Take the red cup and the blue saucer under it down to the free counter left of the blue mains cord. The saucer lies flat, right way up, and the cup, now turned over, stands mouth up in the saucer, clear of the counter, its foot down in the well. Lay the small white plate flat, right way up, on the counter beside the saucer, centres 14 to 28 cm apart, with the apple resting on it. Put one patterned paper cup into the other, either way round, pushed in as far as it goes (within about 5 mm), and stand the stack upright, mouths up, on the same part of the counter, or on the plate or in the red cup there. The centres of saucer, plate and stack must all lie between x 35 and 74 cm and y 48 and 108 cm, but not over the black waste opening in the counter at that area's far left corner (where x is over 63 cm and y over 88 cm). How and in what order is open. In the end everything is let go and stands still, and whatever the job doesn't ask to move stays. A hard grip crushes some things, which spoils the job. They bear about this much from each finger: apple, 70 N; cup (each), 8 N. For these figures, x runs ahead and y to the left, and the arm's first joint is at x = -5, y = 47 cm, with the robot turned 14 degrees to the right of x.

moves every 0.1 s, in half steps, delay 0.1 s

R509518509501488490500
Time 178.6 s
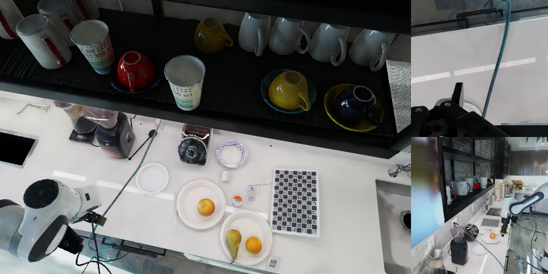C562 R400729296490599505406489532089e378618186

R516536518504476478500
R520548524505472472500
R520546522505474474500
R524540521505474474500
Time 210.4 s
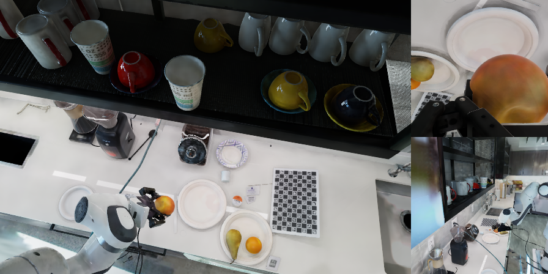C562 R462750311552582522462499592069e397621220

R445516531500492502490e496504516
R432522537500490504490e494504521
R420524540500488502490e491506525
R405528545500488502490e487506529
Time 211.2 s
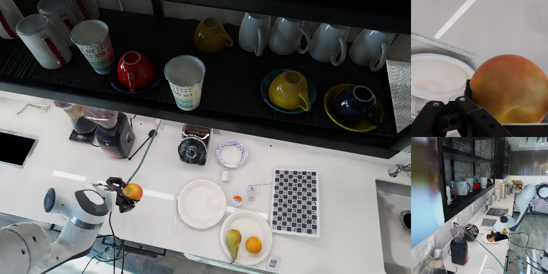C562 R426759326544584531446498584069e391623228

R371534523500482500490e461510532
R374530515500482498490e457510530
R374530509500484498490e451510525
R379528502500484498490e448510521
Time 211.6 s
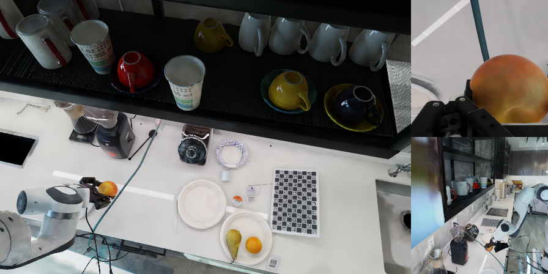C562 R394766330539584537433498575069e381625235

R386526497500482498490e446510517
R394524491500484496490e449510511
R403520488502486496490e449508507
R411518487502486496490e451508503
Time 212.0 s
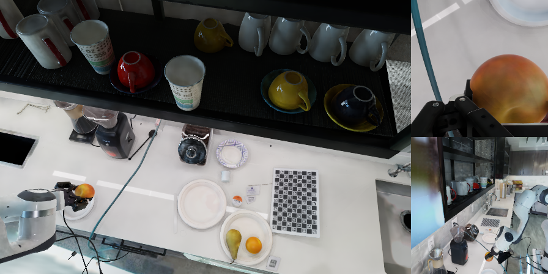C562 R373771329536584541425499567069e372627237

R423514488502486496490e456508500
R441512488502490496490e462506498
R453508491502492498490e468506497
R467506493502494498490e476504498
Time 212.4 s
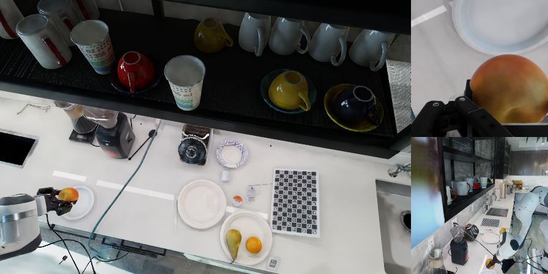C562 R357773326534582545420500559069e364628237

R482504496e488502499
R498504500e496502502
hold
hold
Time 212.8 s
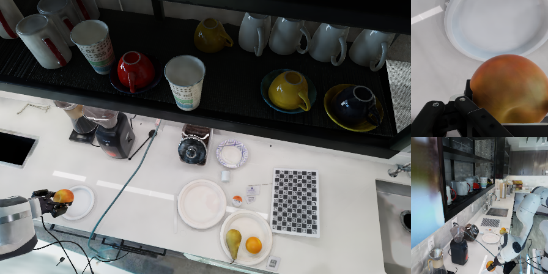C562 R353774325533582547419500558069e361629237

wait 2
R503524508
R505548515
R502564516
R501554514
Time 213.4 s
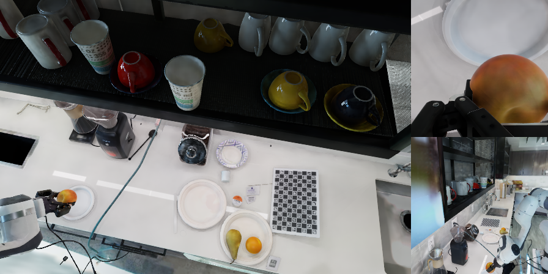C562 R354780326534582546419501558069e358632241

R499532508
R502524504
R502524502
R500524502
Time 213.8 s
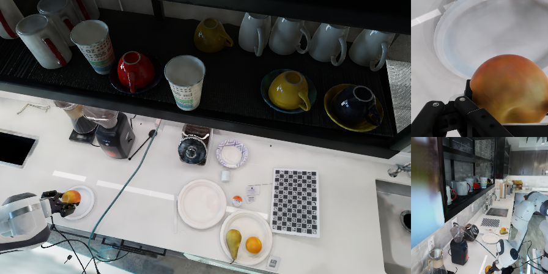C562 R354788328534582547419500558069e354637246

R498520500
R498508500
R498508500
R500510500
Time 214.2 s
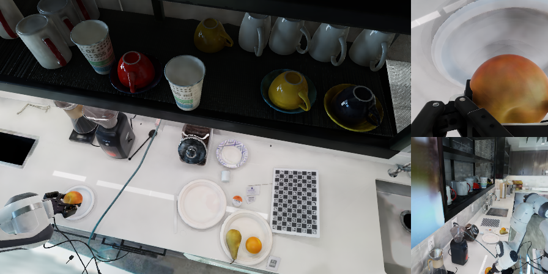C562 R354791328534582547419500558069e352640249

R500514500
R500512500
R498508502
R498506500
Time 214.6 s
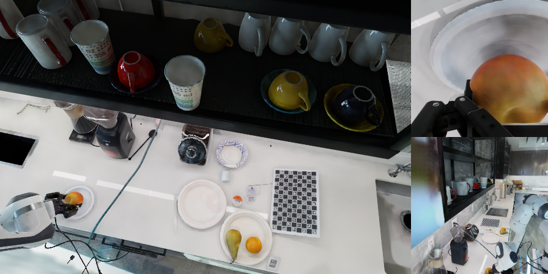C562 R354793328534582547419500558069e351641250

R498504500
R500502500500498500520
R500500500500498500520e510498505
R500502500500500502520e510498505
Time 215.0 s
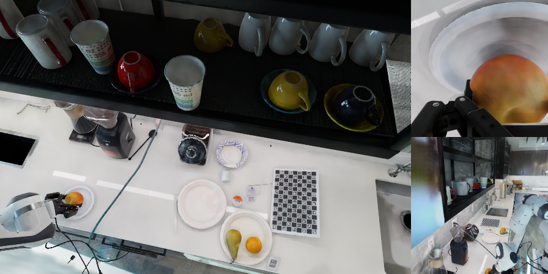C562 R354794328533582547418500557076e351642250

R500500500500500500512
hold
hold
hold
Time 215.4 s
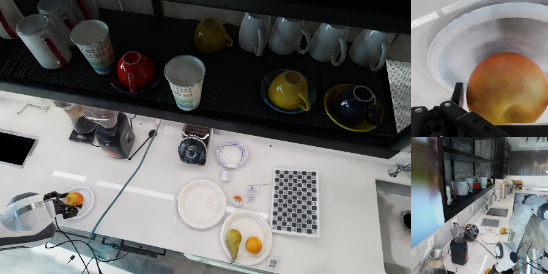C562 R354794328533582547418500557089e352642251

hold
hold
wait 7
R488468483
R475436465
